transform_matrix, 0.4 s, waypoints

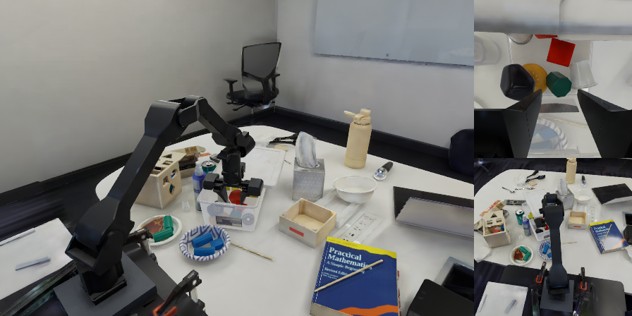R 463 114 89, 11 7 -99, 49 -87 -1, 47. Camera -104 -474 646, 63 64 -44, 70 -72 -3
matrix: 0.867 0.487 0.109 0.463 0.482 -0.873 0.073 0.114 0.130 -0.010 -0.991 0.089; gripper: 0.047

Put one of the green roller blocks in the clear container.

matrix: 0.791 0.607 0.081 0.414 0.605 -0.795 0.045 0.150 0.092 0.014 -0.996 0.149
